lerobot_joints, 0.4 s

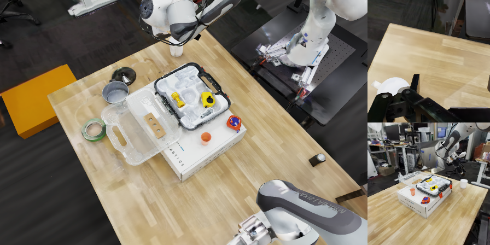R joints -9 39 -29 -93 -8 96 -42, 391 -373 201, -67 -4 -74, -10 99 4, 89. Camera 1001 268 1027, -30 -34 -89, -75 66 0
{"j1.pos": -8.9, "j2.pos": 39.3, "j3.pos": -29.0, "j4.pos": -93.1, "j5.pos": -8.3, "j6.pos": 95.6, "j7.pos": -42.4, "grip.pos": 100}

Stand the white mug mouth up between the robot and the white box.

{"j1.pos": -13.3, "j2.pos": 52.7, "j3.pos": -28.0, "j4.pos": -77.1, "j5.pos": -9.5, "j6.pos": 93.1, "j7.pos": -47.1, "grip.pos": 100}
